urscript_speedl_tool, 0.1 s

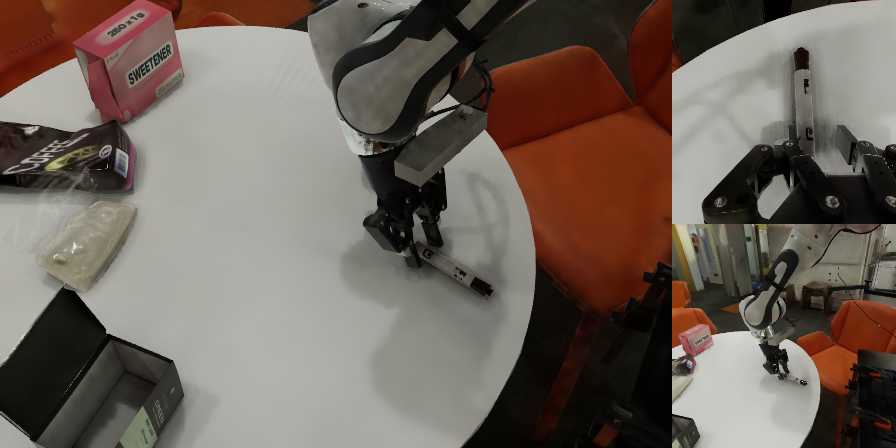R 117 730 531, 35 87 -35, -66 -4 -75, 44. Camera 755, 0 79 62, 100 0 0

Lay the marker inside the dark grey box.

speedl(in_tool([-0.001, -0.004, 0.007, 0.00, 0.00, 0.00]), a=5)
rq_move(126)
